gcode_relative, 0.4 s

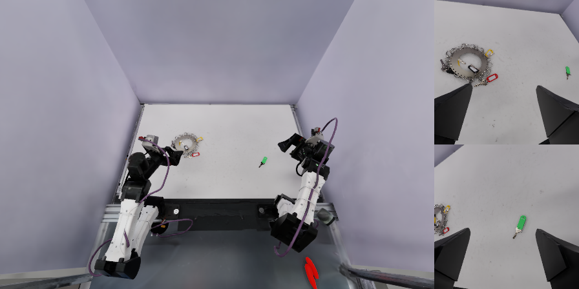R 262 -345 223, 87 14 -48, -14 -85 -51, 95. L 230 217 257, 89 -41 -21, -33 -88 33, 94. Camera -165 8 956, 52 0 -85, -1 -100 0

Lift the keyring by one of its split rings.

T2 G91 G1 X16.5 Y3.1 Z-22.7 A-3.4 B14.6 C4.5 S81.1
